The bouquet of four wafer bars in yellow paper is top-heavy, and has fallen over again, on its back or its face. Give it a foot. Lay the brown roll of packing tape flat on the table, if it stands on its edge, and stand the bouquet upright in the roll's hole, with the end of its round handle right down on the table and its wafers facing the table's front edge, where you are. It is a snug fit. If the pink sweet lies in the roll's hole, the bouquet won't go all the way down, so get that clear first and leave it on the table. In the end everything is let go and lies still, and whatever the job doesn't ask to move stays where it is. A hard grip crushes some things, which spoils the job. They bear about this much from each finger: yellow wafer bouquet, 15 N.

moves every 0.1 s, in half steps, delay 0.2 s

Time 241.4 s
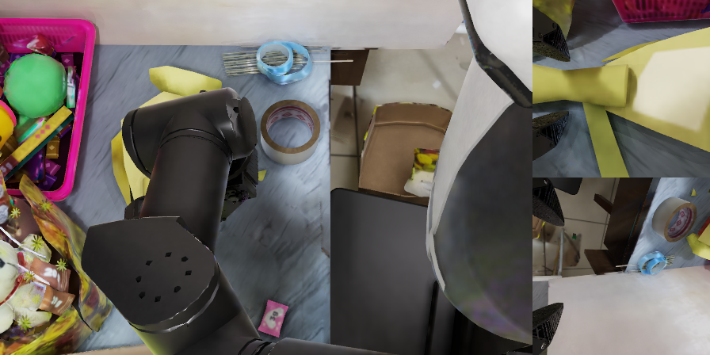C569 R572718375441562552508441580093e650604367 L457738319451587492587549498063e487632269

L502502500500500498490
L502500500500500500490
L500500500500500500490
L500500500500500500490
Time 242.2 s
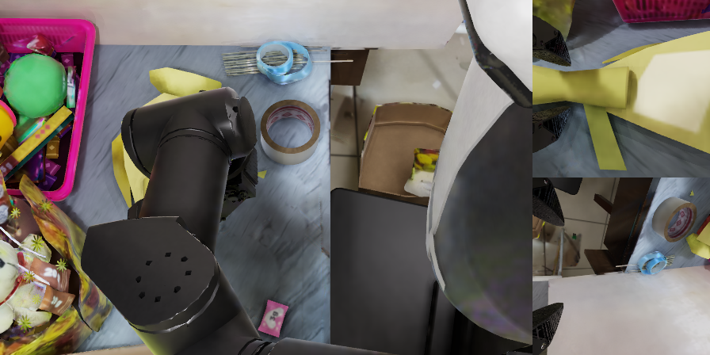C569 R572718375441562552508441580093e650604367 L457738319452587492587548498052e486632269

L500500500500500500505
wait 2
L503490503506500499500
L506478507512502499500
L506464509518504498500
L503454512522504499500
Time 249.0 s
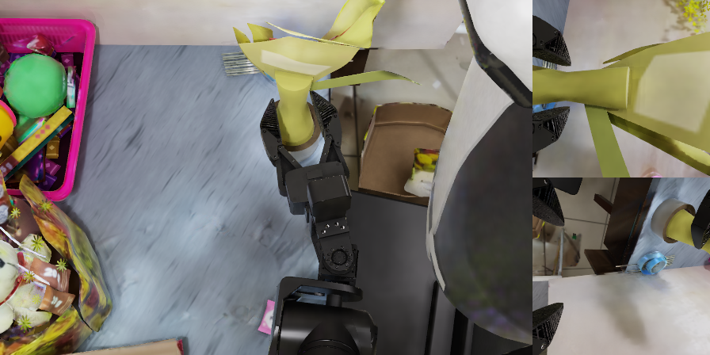C569 R572718375441562552508441580093e650604367 L508711364479500598598496521052e516666233

L496516499e525512511
L495518497503498497500e524512509
L495512497
L498514500
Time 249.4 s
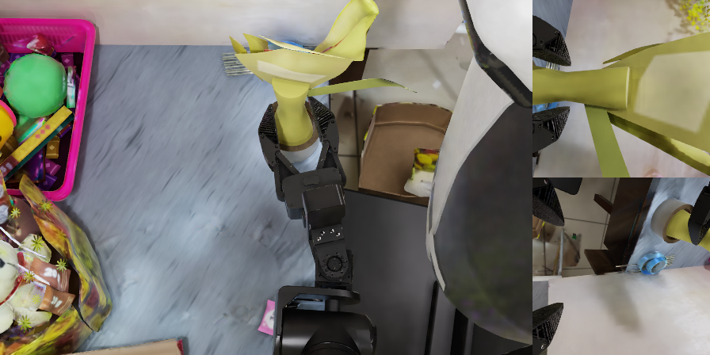C569 R572718375441562552508441580093e650604367 L508714364479498598598493521052e519667235

L498512500
L498514500
L498510500
L498508500
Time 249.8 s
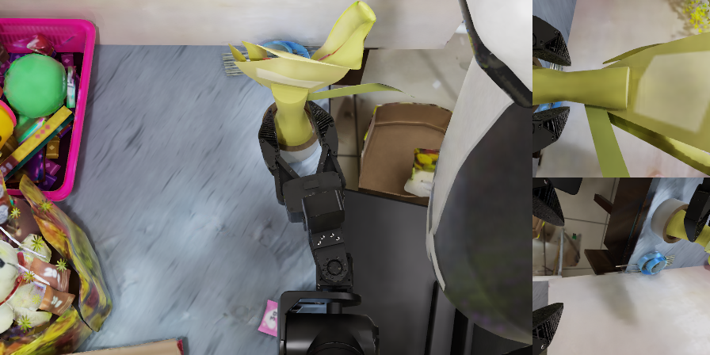C569 R572718375441562552508441580093e650604367 L508717363479497598597493521052e522669237

L498506500
L498506500
L498504500
L498504500
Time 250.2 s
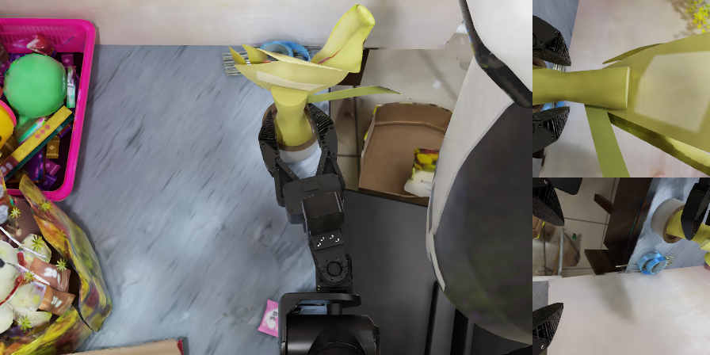C569 R572718375441562552508441580093e650604367 L508718363479498598597493521052e523669238

L498504500
L498504500
L498502500
L498504500
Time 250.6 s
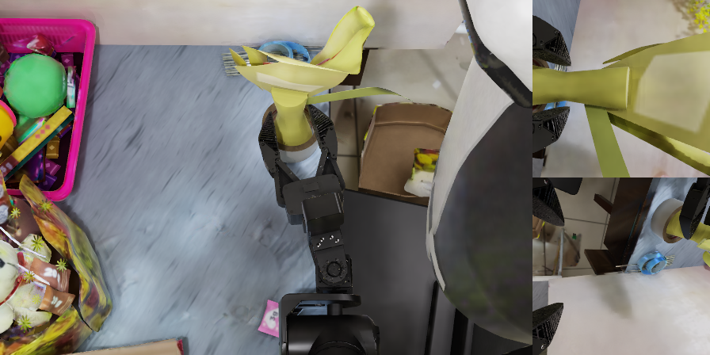C569 R572718375441562552508441580093e650604367 L508719363479498598597493521052e523670239

L498504498
L498506498
L498506498
L498508498
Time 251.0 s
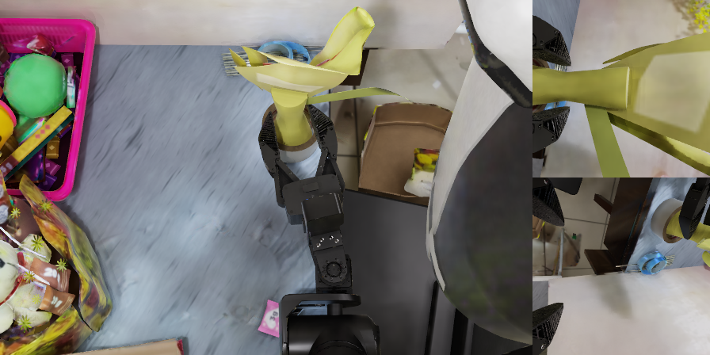C569 R572718375441562552508441580093e650604367 L508719364479497598597493521052e524670240

L498508498
L498510498e512504497
L500500500500500500500
hold
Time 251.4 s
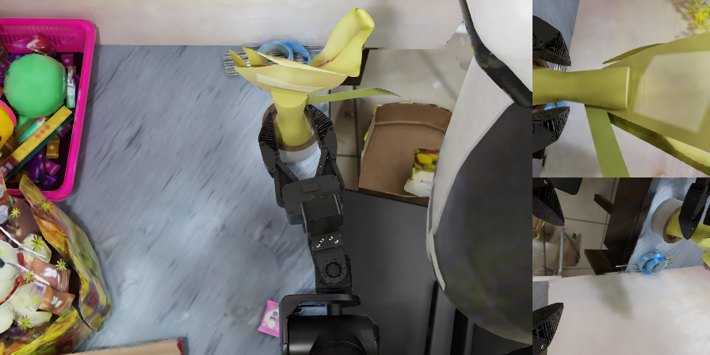C569 R572718375441562552508441580093e650604367 L508719364479496598598493521052e524670240

hold
hold
hold
L500502500500500500531
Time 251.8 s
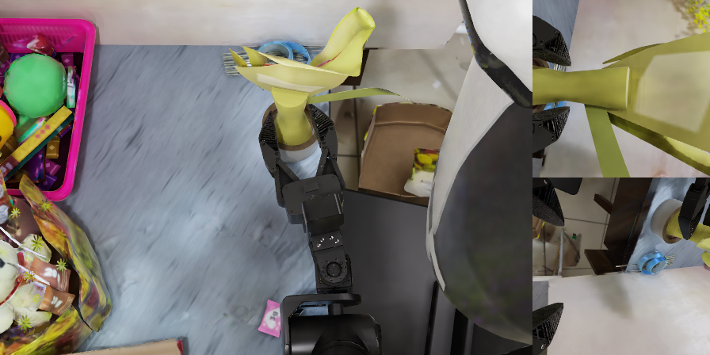C569 R572718375441562552508441580093e650604367 L508719364479496598598493521052e526670240

L500502500500500500531
L500502500500500500525
L500500500500502500510
hold
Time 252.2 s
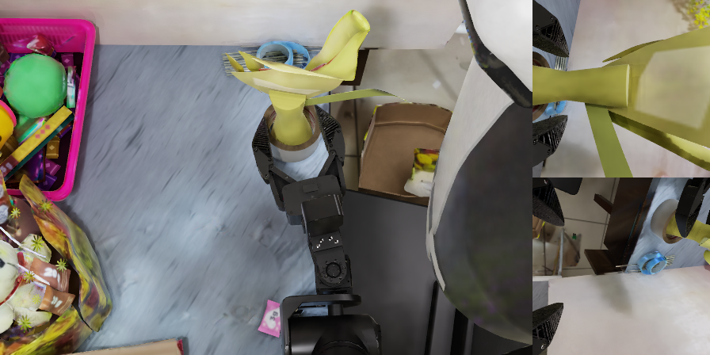C569 R572718375441562552508441580093e650604367 L508719364478497598597493521077e526670240

hold
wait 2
L496502501495486495500
L494504501487474488500
L505500503487470486500
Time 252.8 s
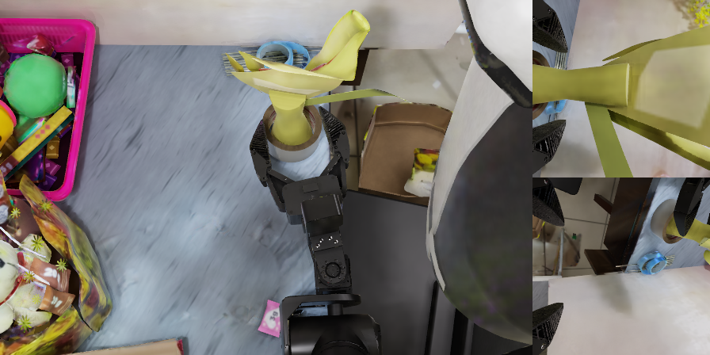C569 R572718375441562552508441580093e650604367 L507720364477498597597492523082e526670240

L505500503487470488500
L503502503489468488500
L498500502490466490500
L501502504490466492500
